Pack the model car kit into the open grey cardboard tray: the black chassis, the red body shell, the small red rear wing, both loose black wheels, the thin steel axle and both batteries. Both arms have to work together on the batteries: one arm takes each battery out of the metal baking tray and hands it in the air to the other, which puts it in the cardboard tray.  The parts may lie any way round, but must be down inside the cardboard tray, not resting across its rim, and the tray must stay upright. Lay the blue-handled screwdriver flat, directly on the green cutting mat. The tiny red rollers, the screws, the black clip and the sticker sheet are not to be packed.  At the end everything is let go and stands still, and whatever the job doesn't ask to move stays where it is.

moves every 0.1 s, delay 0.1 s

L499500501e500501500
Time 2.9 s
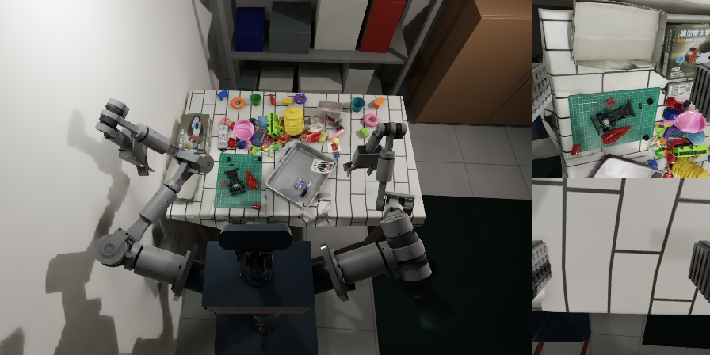C562 R600798413500600500600500503082e612768365 L393741398500596530498470596082e434719386

L497500505500503503500e500504499
L493499510500505507500e499507499
L491498515501507509500e499510498
L489497521501509511500e498512498
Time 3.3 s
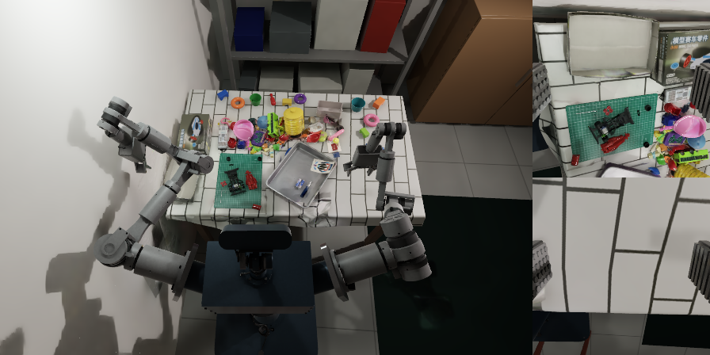C562 R600798413500600500600500503082e612768365 L390739402495595531504469595082e433720386

L489496527501510513500e497515497
L492495531501512515500e497517496
L497496536501514516500e496519496
L504498540500516515500e495520495
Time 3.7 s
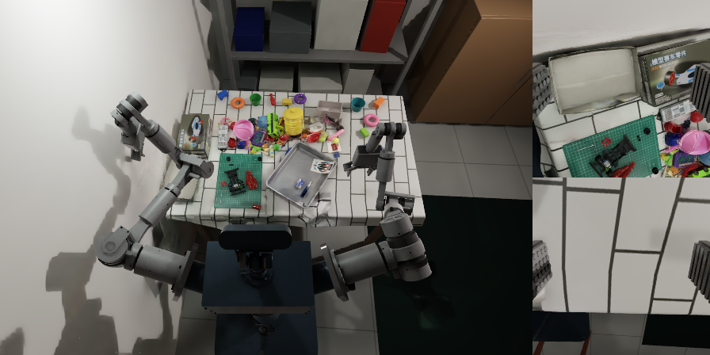C562 R600798413500600500600500503082e612768365 L385736415480591537526469591082e432726385

L512502542499517514500e495520494
L521508544499519513500e495522493
L530516544498520512500e495523492
L538525540496520510500e495523491
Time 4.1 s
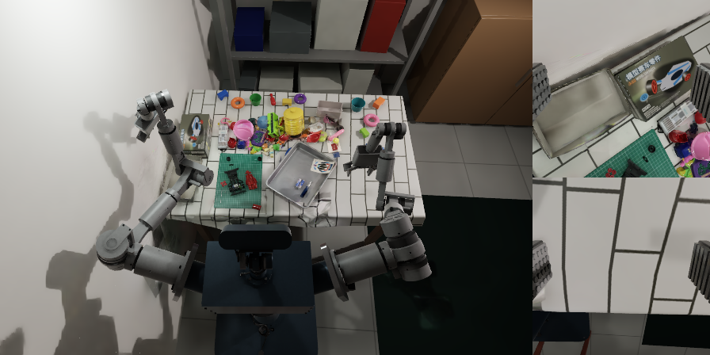C562 R600798413500600500600500503082e612768365 L391736435472585545554476580082e429734383

L546535535494521508500e494523491
L551545528492521506500e494522490
L554555518490519504500e495522489
L555563508488518502500e495521489
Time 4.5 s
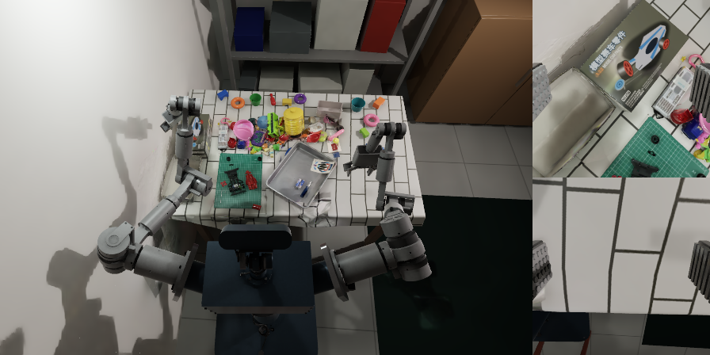C562 R600798413500600500600500503082e612768365 L412751451477586546578488561082e427743379

L554568498487516500500e495521489
L551571488486514498500e495520488
L547572479485512497500e495519488
L542570472484509497500e496517489
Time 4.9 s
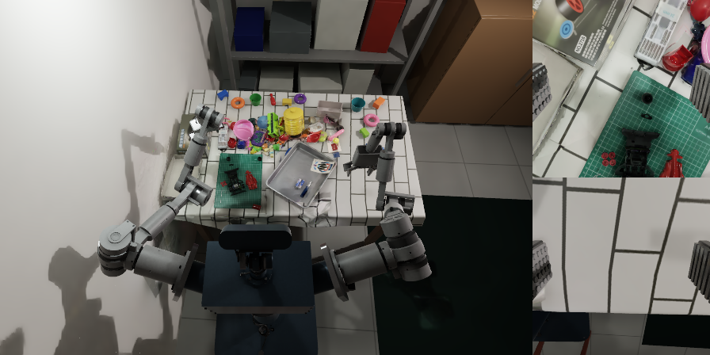C562 R600798413500600500600500503082e612768365 L435779451489593534590496542082e424752375

L536566466484508497500e496515489
L530559464486506497500e496515489
L524552464487504497500e497513490
L520544466488503497500e498510492
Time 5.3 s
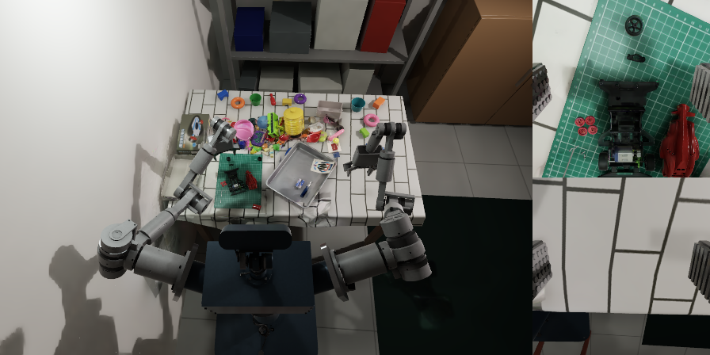C562 R600798413500600500600500503082e612768365 L451805438497599515594498534082e423757371

L515535471490501498500e499508493
L510525478492501499500e500505495
L506514485495501499500e500503497
L502506492e500502498
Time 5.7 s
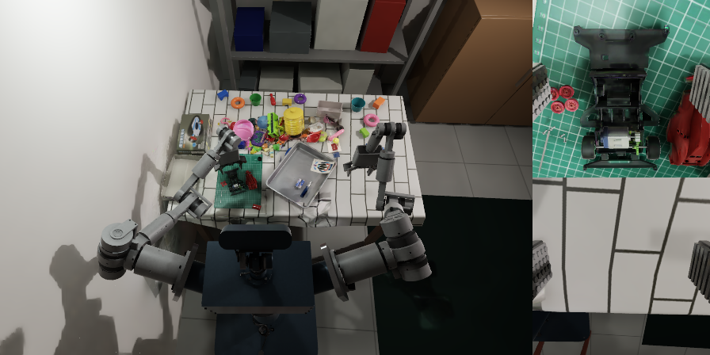C562 R600798413500600500600500503082e612768365 L456818429500600503595499532082e422760368

L501504496
L501503496
L501502496
L501502496
L501502496
L501502498
hold
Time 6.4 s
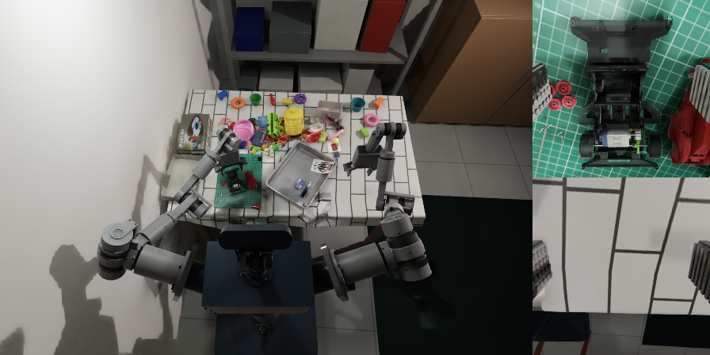C562 R600798413500600500600500503082e612768365 L457819428500600502595499532082e422761368

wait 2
L500506500500500500495
L499512500500501500495
L498514499500501500490
L498514499500500500490e488501502
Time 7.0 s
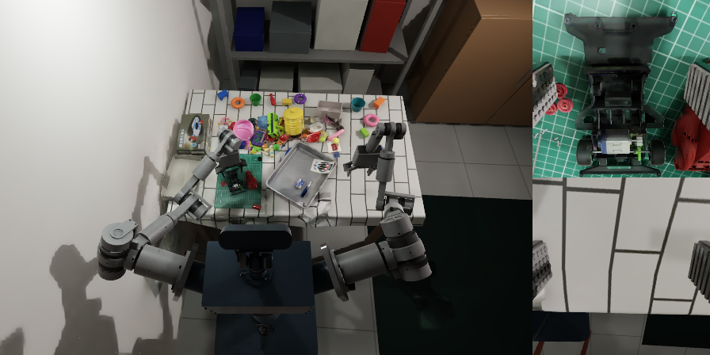C562 R600798413500600500600500503082e612768365 L457822428500600501595499532076e421762367

L498513499499500500490e486499505
L495509501500500501494
L499505501
L500503500500500500490
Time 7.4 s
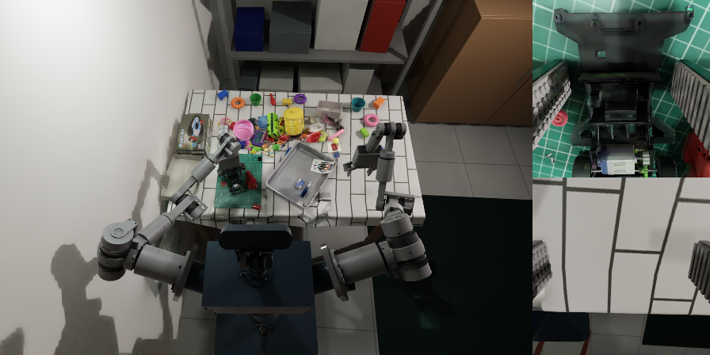C562 R600798413500600500600500503082e612768365 L457827427501600501595499531064e418762368

L500501500500500500495e495498503
L500501500500500500490e495498503
L498500501500500501490
L499500500500500500495
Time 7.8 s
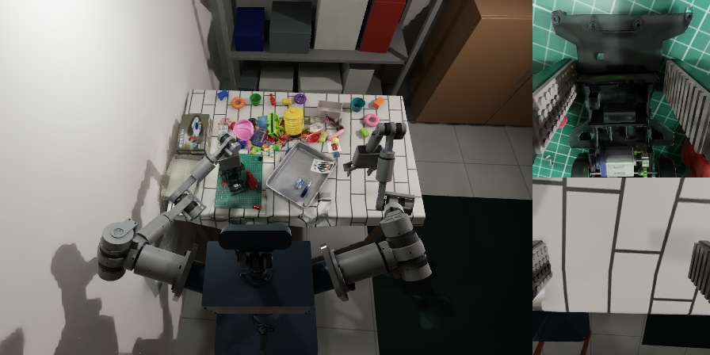C562 R600798413500600500600500503082e612768365 L457827427501600501595499531055e417762368

L500501500500500500490
L499501500500500500495
L500500500500500500495
L500494500500500500495
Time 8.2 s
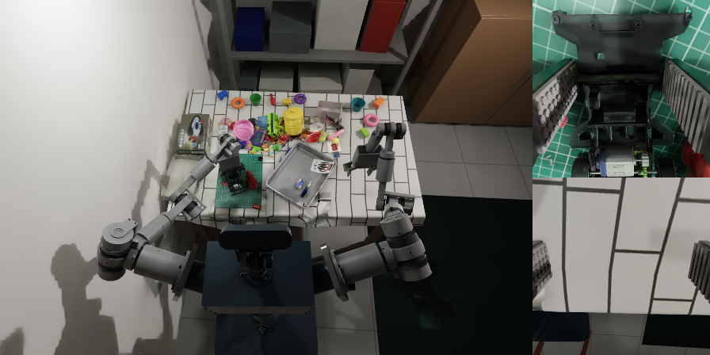C562 R600798413500600500600500503082e612768365 L457827427501600501595499531054e417762368

L500488500500500500505
L500486500
L500486501e492492509
L500486501e490491510
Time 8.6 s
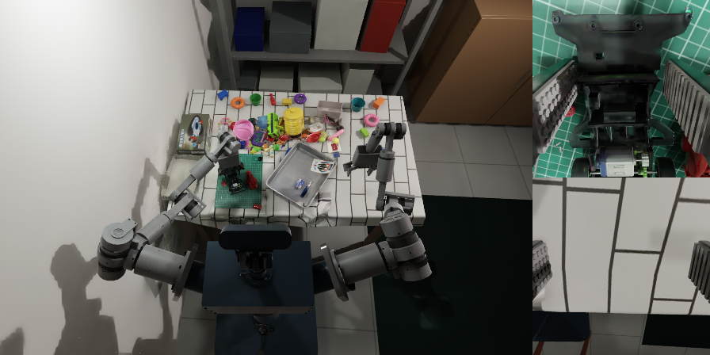C562 R600798413500600500600500503082e612768365 L457823426500600500595500531054e416761369

L498485502
L500492501
L500492501
L500488500e493491508
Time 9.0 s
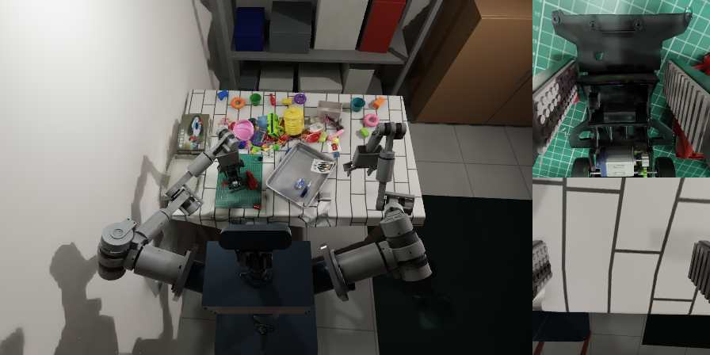C562 R600798413500600500600500503082e612768365 L457818427500600501595500531054e414758372

L500486501e492489510
L498485503
L500486501
L500486501
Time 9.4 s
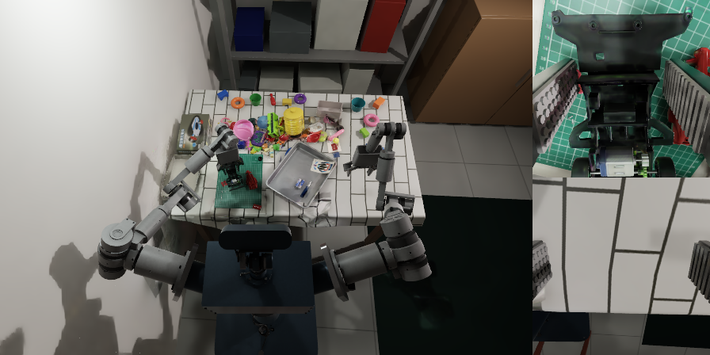C562 R600798413500600500600500503082e612768365 L457813427500600501595500531054e412755375

L500492501
L500497501e494495504
Le494496504
hold
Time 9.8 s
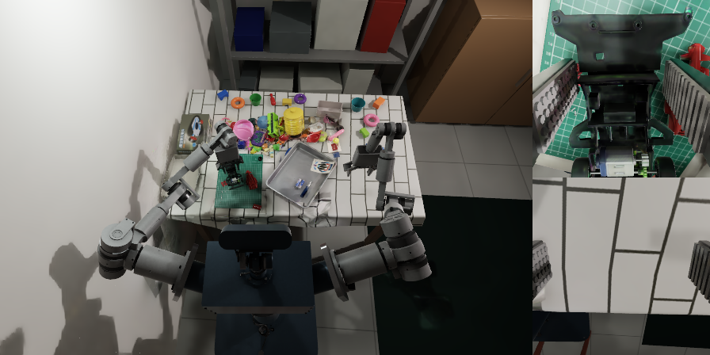C562 R600798413500600500600500503082e612768365 L457810426500600500595500531054e411753376

hold
hold
hold
hold
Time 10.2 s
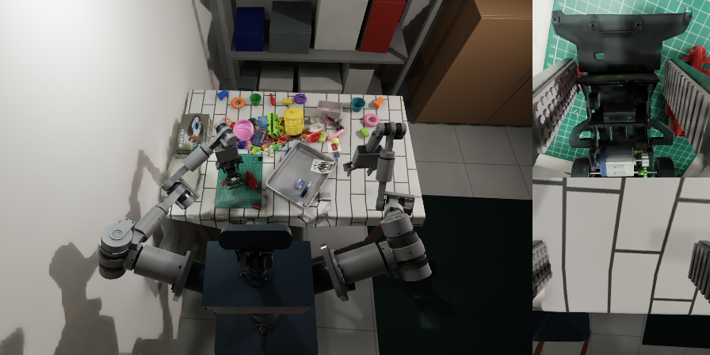C562 R600798413500600500600500503082e612768365 L456810427500600501595500531054e411753376

L499500501e500500500
L496498505501502500500e499501500
L491494509502504499500e498501500
L486492513502505499500e497503499
L481491516503505499500e498503499
L477490518503506499500e496504498
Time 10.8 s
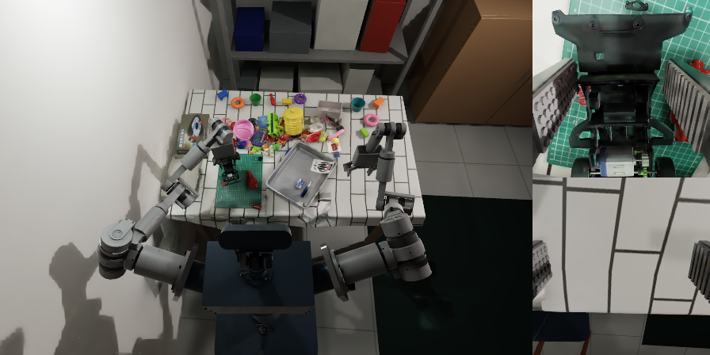C562 R600798413500600500600500503082e612768365 L452807432501600504597498525054e410754376

L471490518503506499500e496504498
L466490517503506499500e495506498
L462492514502506500500e495506497
L458494512502506501500e495506497
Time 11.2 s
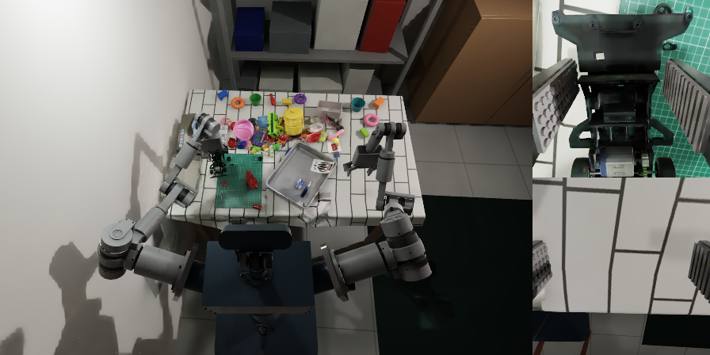C562 R600798413500600500600500503082e612768365 L438802439502600509599497514054e408755375

L456497508501506501500e495506497
L454499503500505500500e496506497
L454501499499505500500e496506497
L456504495498504501500e496505497
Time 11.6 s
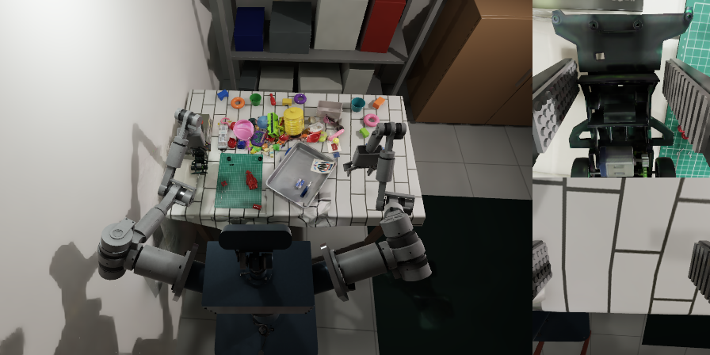C562 R600798413500600500600500503082e612768365 L417801442501599510600499504054e407758374

L458506491497504501500e497505497
L462507488496504500500e498504497
L467508486496503500500e498504498
L473508486497502500500e498504497
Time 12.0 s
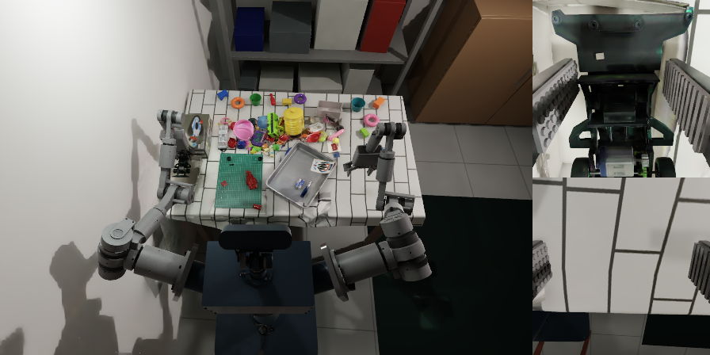C562 R600798413500600500600500503082e612768365 L399803438499600505600501497054e405760373

L479507488497501499500e498503498
L485505491497501499500e499501500
L491503494e499501500
L497501498e500501499
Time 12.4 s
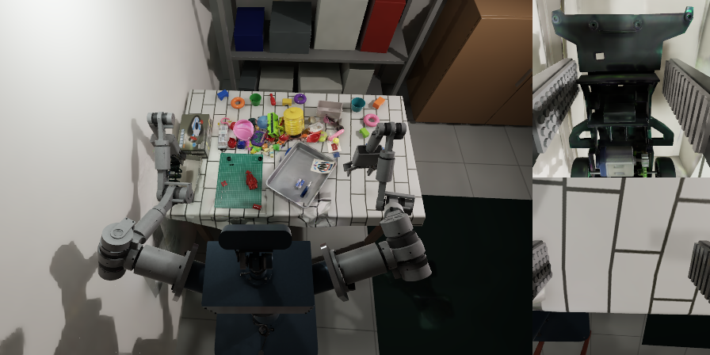C562 R600798413500600500600500503082e612768365 L391805433500600501600500495054e405761372

hold
hold
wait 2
L500506502
L500511504
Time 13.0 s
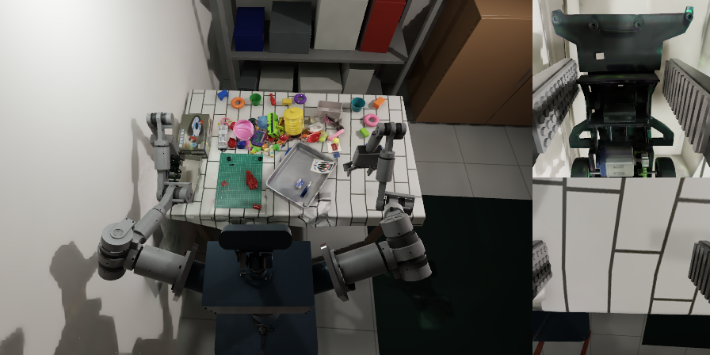C562 R600798413500600500600500503082e612768365 L391806433500600501600500495054e405761372

L501513504
L501513505
L500513505
L500512505
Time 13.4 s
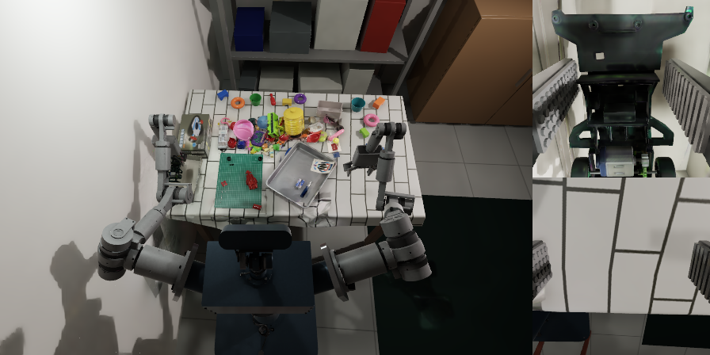C562 R600798413500600500600500503082e612768365 L390811436500600501600500494054e404762372

L501508503
L500508502e493502499
L500511504e491502499
L499513505
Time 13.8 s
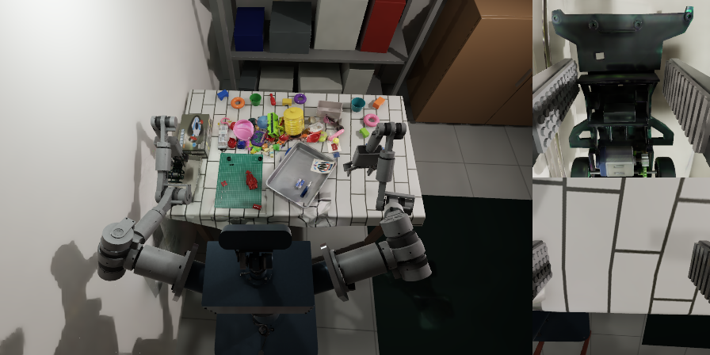C562 R600798413500600500600500503082e612768365 L391816437500600501600500494054e403763371

L500513505
L500512505
L500512505
L500508503
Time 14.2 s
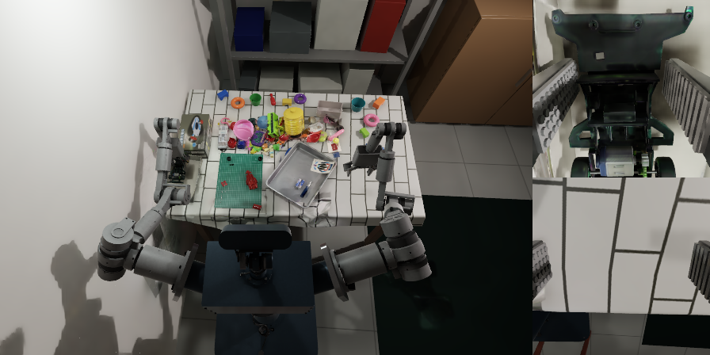C562 R600798413500600500600500503082e612768365 L391821440500600501600500494054e402763371

L500509500
L500512500
L500509499
L500506499
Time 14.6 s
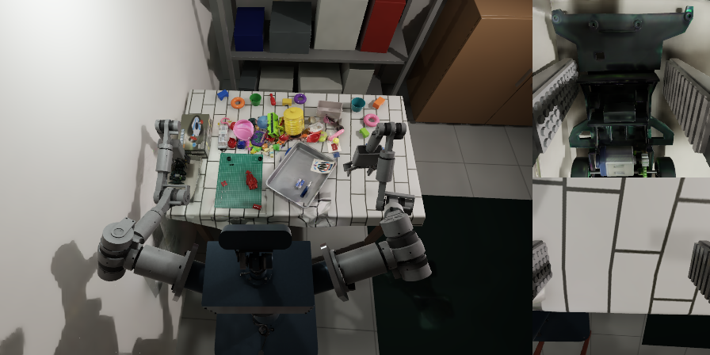C562 R600798413500600500600500503082e612768365 L391825440500600501600501494054e401763371

L500503500500500500514
L500501500500500500507e494500500
Le494500500
hold
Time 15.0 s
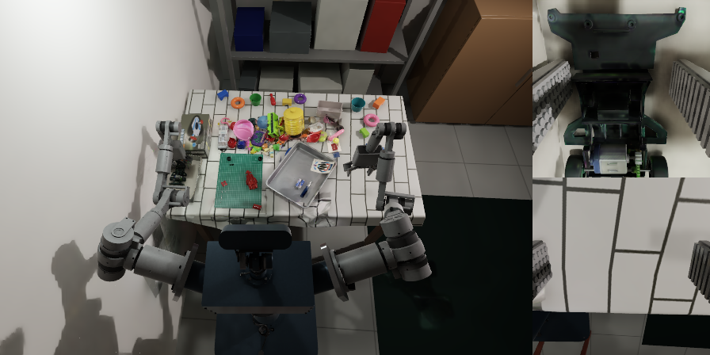C562 R600798413500600500600500503082e612768365 L392826440500600501600500494062e400764370

hold
hold
L500493500
L500488499
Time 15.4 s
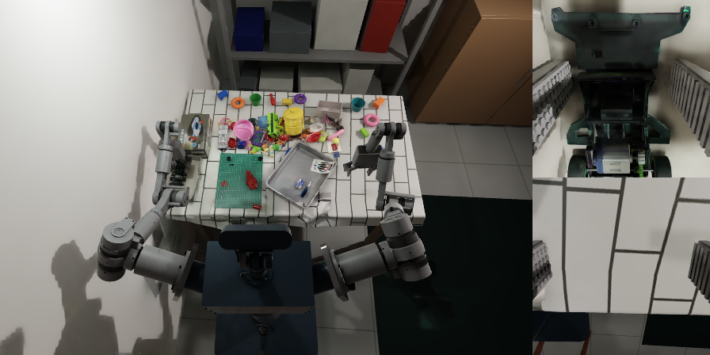C562 R600798413500600500600500503082e612768365 L391826440500600501600500494061e400764370

L500486500
L500486500
L500490500
L500491497
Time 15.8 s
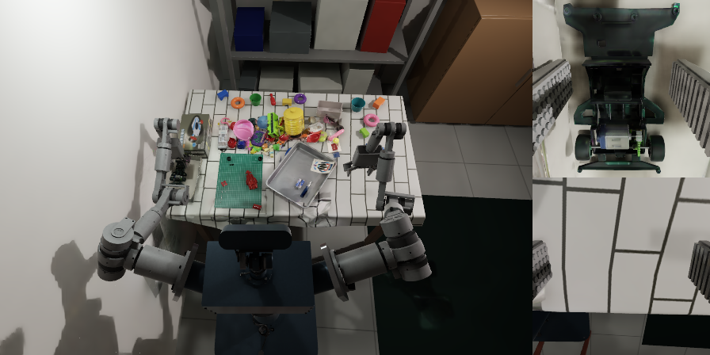C562 R600798413500600500600500503082e612768365 L391821439500600501600500494061e400763371

L499490494
L499489494
L500488493
L500489493
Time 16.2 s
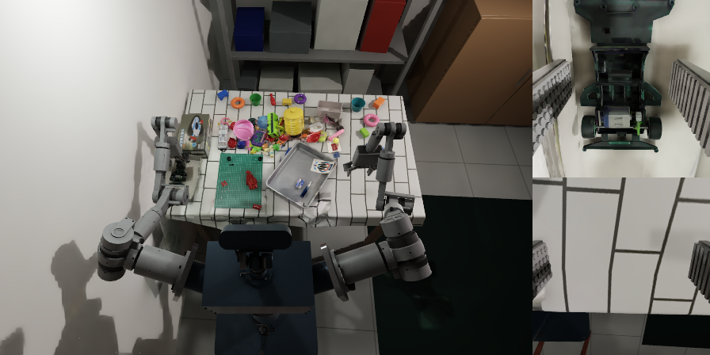C562 R600798413500600500600500503082e612768365 L390816437500600501600500495061e400763371

L499492495e493501499
L500496498e493500500
hold
hold
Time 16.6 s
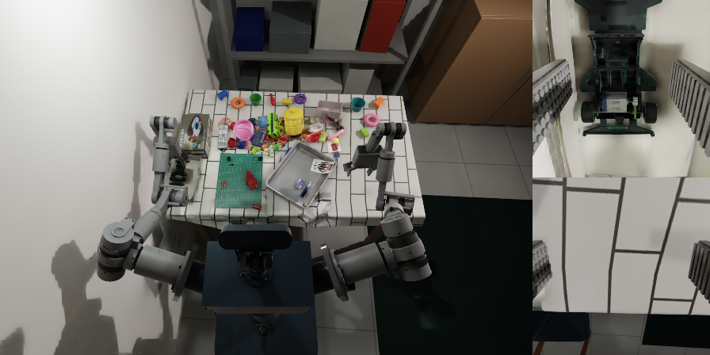C562 R600798413500600500600500503082e612768365 L391813435500600501600500494061e399763370

hold
L502500501e500499501
L510499503e502499501
L520498506501499500500e505498501
L529498508502498500500e508498501
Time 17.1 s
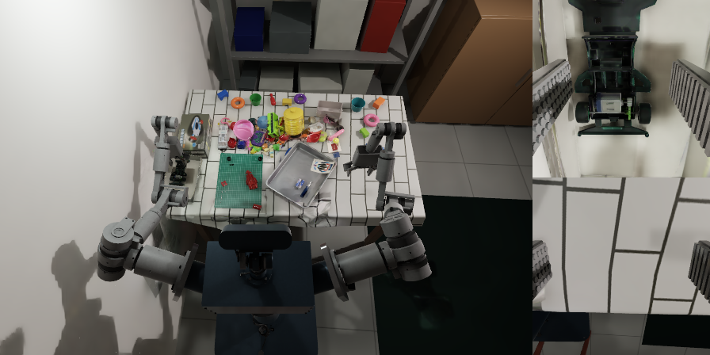C562 R600798413500600500600500503082e612768365 L394813436500600501600500495061e400763371

L539498509502497500500e511497502
L547498508502497500500e512495503
L553498506502497499500e514495503
L557499502501496499500e516494503
